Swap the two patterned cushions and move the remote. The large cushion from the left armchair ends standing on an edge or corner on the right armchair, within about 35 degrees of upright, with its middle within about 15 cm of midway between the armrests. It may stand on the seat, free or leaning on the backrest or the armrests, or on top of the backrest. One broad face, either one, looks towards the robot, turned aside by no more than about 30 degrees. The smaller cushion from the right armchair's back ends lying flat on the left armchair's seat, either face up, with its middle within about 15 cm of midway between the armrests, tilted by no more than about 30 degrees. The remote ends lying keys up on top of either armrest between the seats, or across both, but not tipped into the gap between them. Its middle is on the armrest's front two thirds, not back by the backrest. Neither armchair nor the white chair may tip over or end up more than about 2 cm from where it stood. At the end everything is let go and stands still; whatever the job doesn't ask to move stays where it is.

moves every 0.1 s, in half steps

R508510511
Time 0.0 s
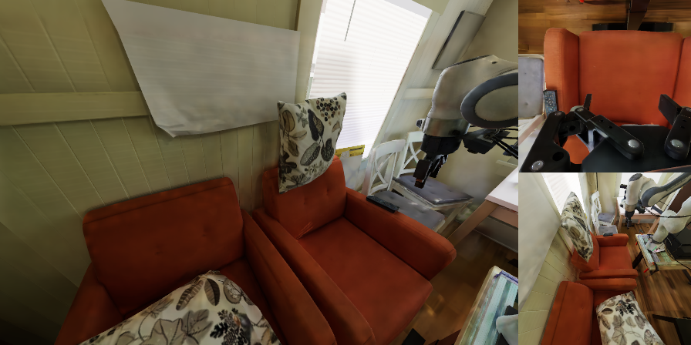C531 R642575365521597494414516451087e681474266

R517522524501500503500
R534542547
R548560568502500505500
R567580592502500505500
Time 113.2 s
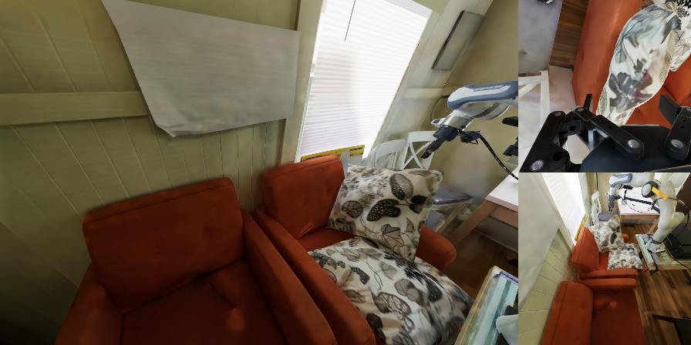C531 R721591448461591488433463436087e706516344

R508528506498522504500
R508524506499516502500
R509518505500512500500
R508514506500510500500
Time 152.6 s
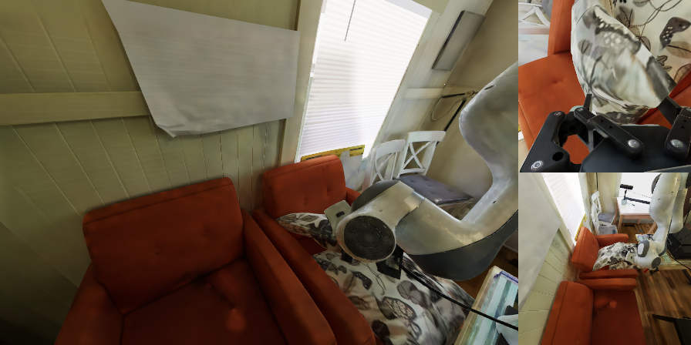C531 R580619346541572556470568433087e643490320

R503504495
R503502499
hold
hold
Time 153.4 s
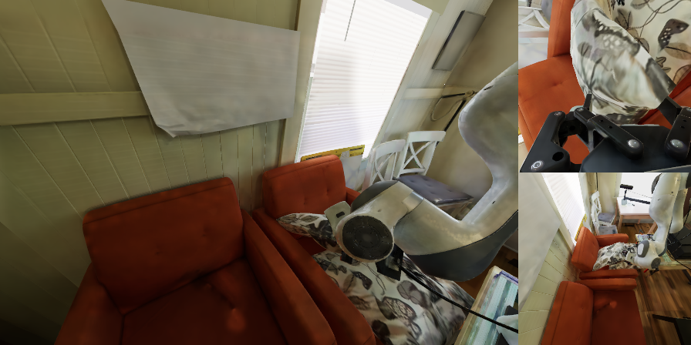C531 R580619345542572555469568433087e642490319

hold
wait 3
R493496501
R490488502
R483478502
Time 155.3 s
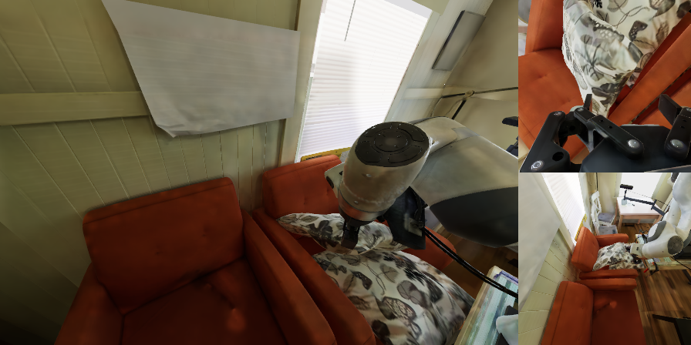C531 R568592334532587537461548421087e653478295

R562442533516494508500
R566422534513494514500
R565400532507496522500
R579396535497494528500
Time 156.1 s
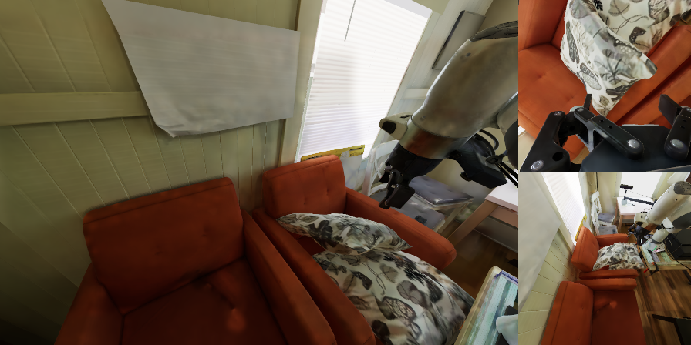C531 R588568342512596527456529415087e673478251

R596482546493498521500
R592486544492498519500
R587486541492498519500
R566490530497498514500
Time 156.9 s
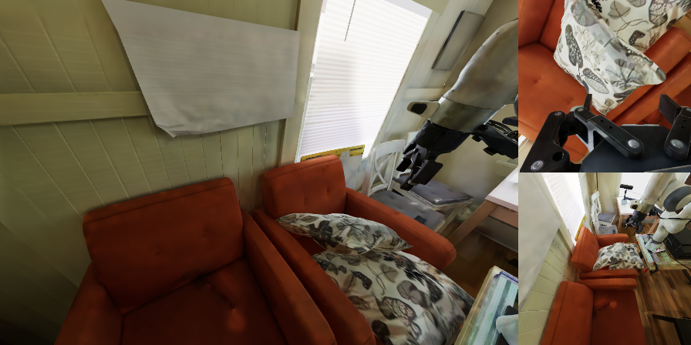C531 R604563352497599516454513412087e682479248

R542496511501500507500
R539498507
R536498505500500504500
R535500502
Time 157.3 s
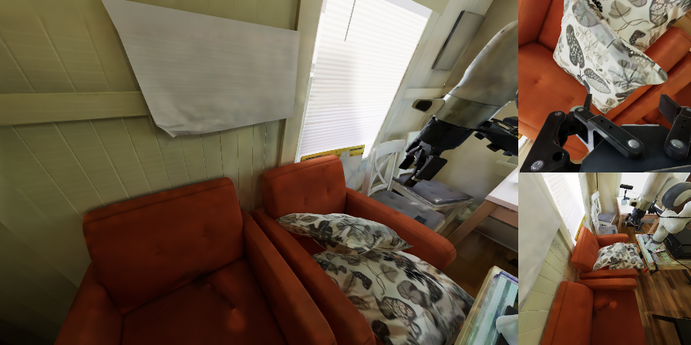C531 R608563354494599515454511412087e683480248

R537500503500500504500
R535500502
R530500500
R524502497
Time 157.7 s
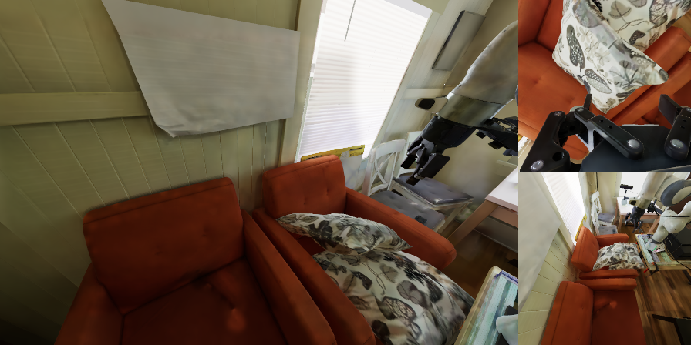C531 R609562355493599514454509412087e684480248

R521502495
R521504495
R521504495
R519502494
R515500497
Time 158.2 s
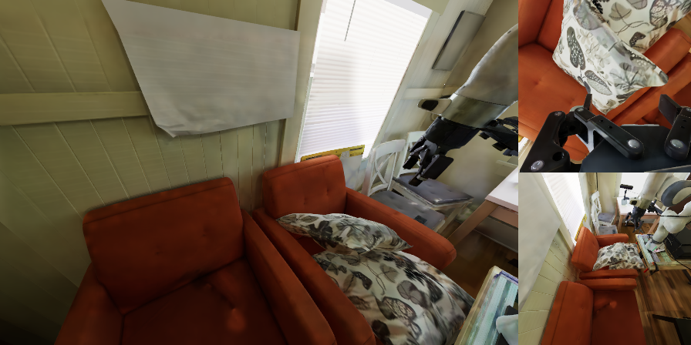C531 R611562354493599514454509412087e685480246

R509500500
R505500503
R502500505
R499500506
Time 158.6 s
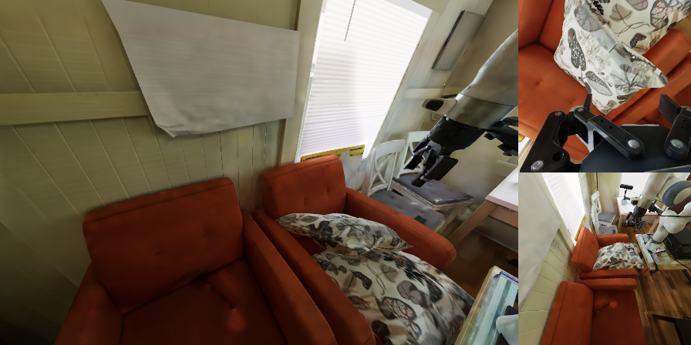C531 R612562353492599515454510412087e685481244

R498500508
R497500505
R497500505
R495500504
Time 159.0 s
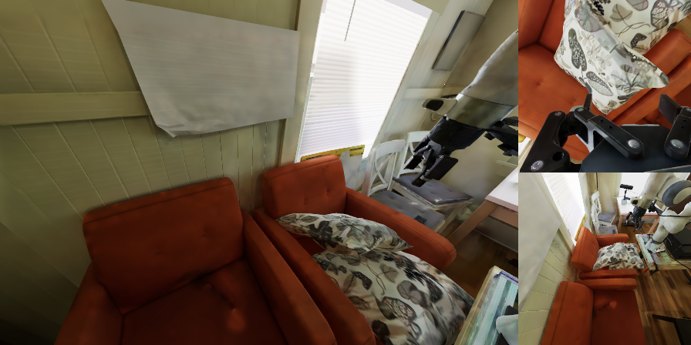C531 R613562354492599515454510412087e685481244

R495500504
R494500503
R494500503
R494500503
R495500504
R495502504
R496502503
R496502503
R496502503
R498502504
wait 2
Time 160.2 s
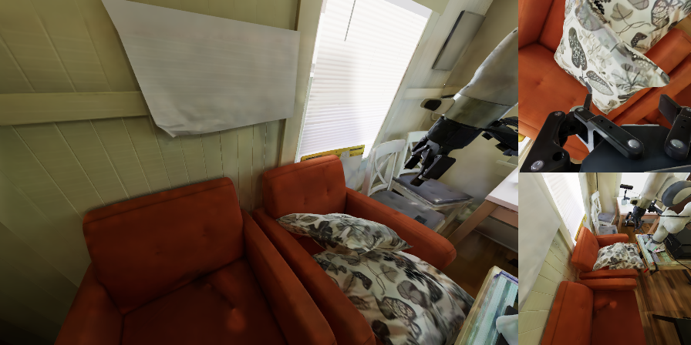C531 R612562354493599515454510412087e685481245

hold
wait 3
R506502505498506499500
R511506513496512498500
R520512526494524495500
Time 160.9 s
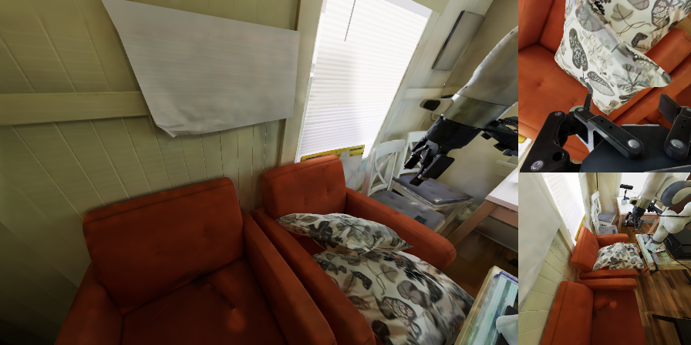C531 R613563355493599515452510413087e683480246

R528518537492536494500
R534524547489544490500
R540528553487550486500
R545530557485554485500
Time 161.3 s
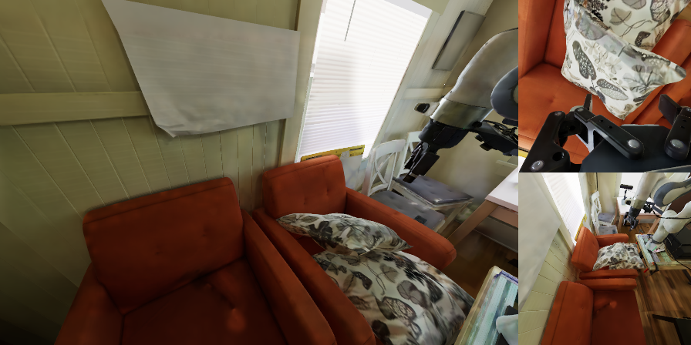C531 R617565361496599512437507422087e679478249

R550530560484554483500
R551528563485554481500
R552526561485554481500
R550526560485554481500
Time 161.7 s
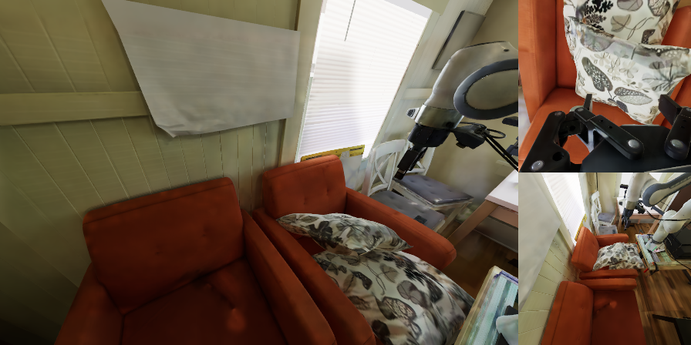C531 R624571371503600503417504445087e671475262

R550524560485554481500
R550524560486554479500
R550524560486554479500
R550524560486554479500
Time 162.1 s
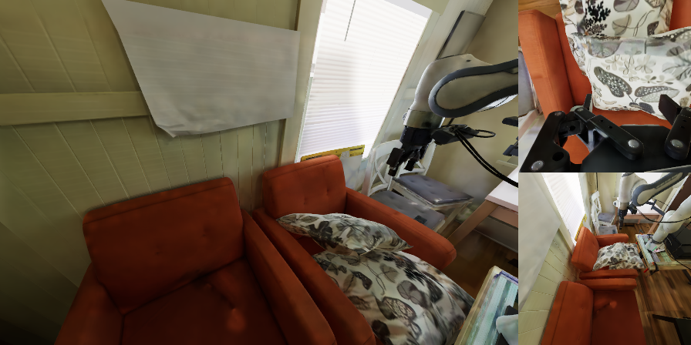C531 R630575380508600494405506469087e668473276

R551524558486554479500
R553524559486554479500
R552524561486554479500
R550524560486554479500
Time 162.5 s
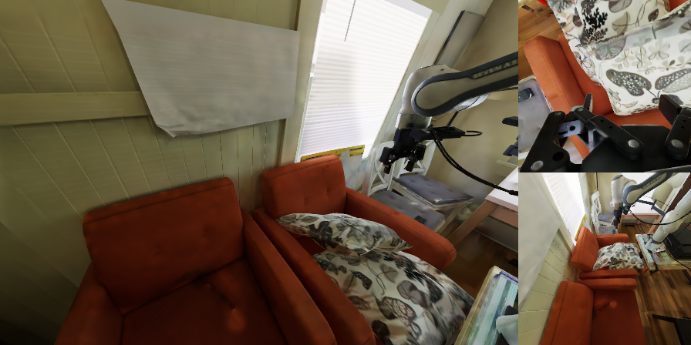C531 R637579388510598484401510495087e667474290

R550524560486554479500
R552524561486554479500
R553522562486552479500
R552530564486552479500
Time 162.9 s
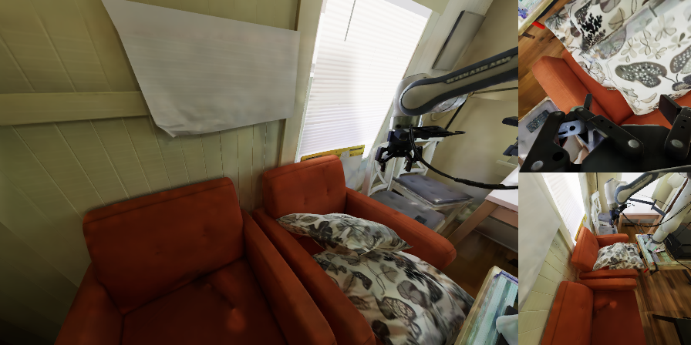C531 R643584397509596474403515522087e668477305

R552536564486552479500
R552558565484554478500
R551576567484552478500
R546602567484550478500
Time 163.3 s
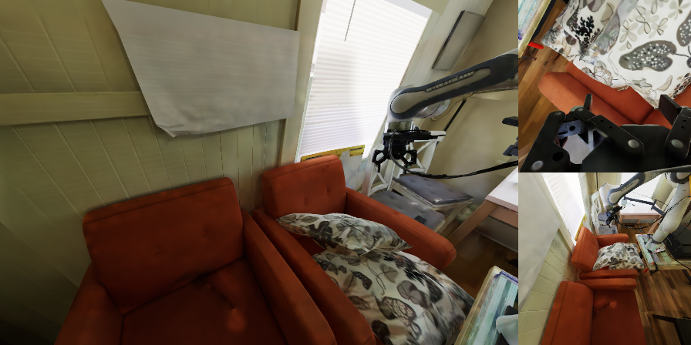C531 R649593406505594466414521546087e671484320

R542622567484548478500
R537636562486542479500
R531642561488536480500
R525644560491532482500
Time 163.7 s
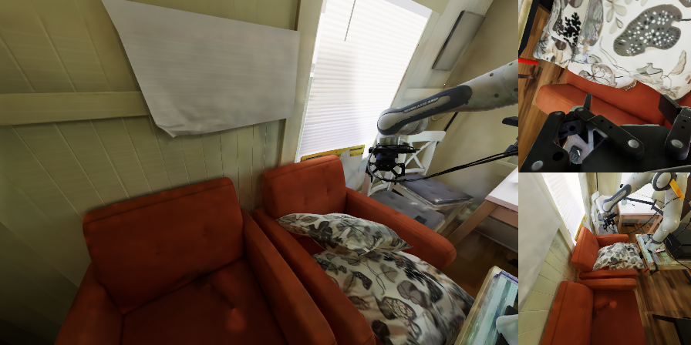C531 R654614414501590457427529561087e672496337

R523642559493532483500
R519632555493528483500
R515622553493526483500e480610573
R509600548495522484500
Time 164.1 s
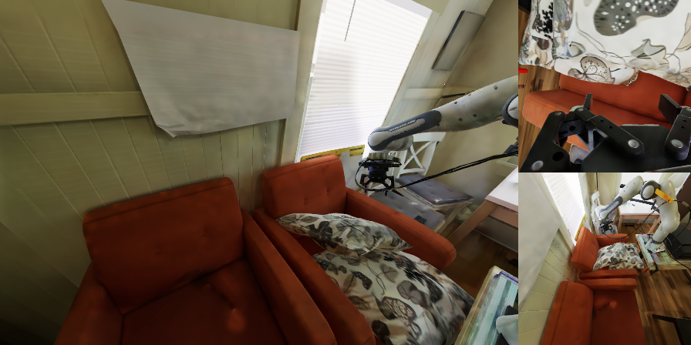C531 R658635421498588453438535570087e674512349

R503584542497520485500
R497556532498516487500
R494536524498512490500
R494512515500508491500
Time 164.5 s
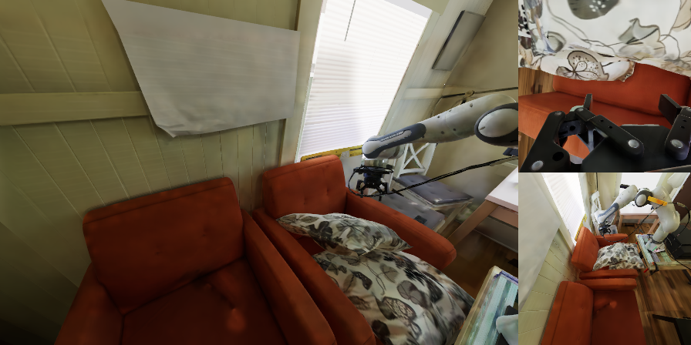C531 R659646425497588453444537574087e673522355

R495498509500504491500
R494490503499504493500
R493488501499502493500
R494488499497502492500
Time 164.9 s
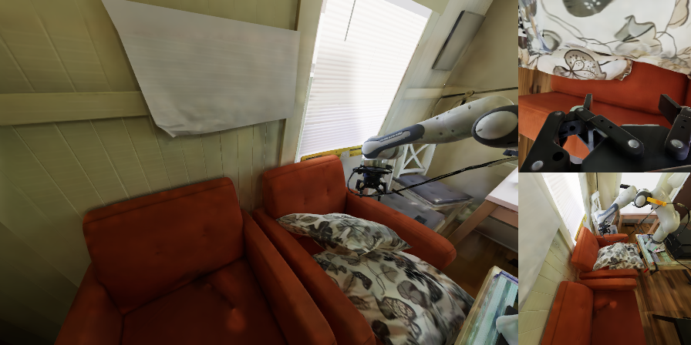C531 R659647426496588453444537574087e673524356

R495490497497502492500
R496492495497502492500
R497494496
R499496497
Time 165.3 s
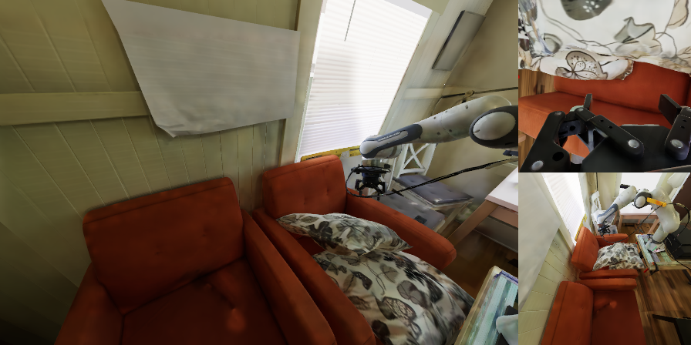C531 R658646426498588453446539575087e671524355

R504496497
R505498498
R504498500
hold
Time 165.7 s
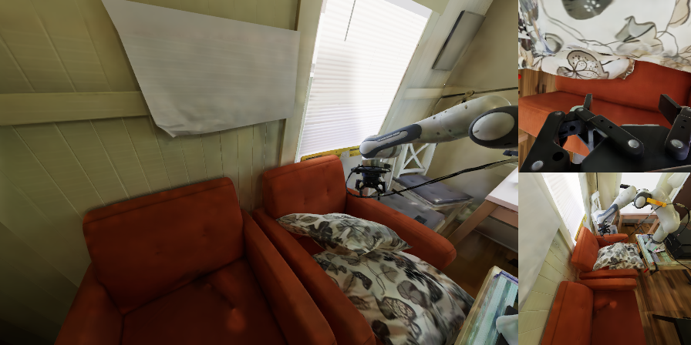C531 R659646426499588452447540575087e670524356

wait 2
R500516496
R501532494
R501564489
R503592486
